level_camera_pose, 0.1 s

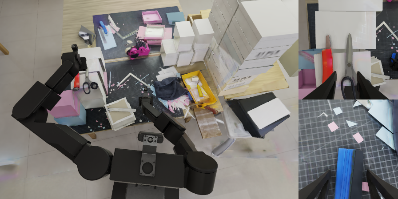R -4 1251 629, 1 88 48, 100 -2 2, 60. L -377 855 634, -5 94 34, 99 -1 15, 34. Camera 1266, 1 89 46, 100 -2 0
R499813407501588548600498502060 L406714408495594534599499515034

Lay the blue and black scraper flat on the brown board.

R499814407500588547600498503061 L406714408495594534599499515035
